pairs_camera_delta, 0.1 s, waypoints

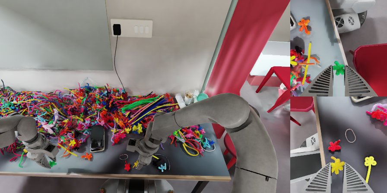R -35 365 943, -24 67 71, 18 -68 71, 32. L -483 343 899, -3 72 70, -31 66 -69, 30. Camera 962, 3 -72 -70

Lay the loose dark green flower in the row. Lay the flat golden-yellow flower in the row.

R: position x=+0 y=+14 z=+11 rotation rx=-0.1 ry=+0.3 rz=-0.3 grip=-2 | L: position x=-1 y=-1 z=+0 rotation rx=+0.0 ry=+0.0 rz=+0.1 grip=-3
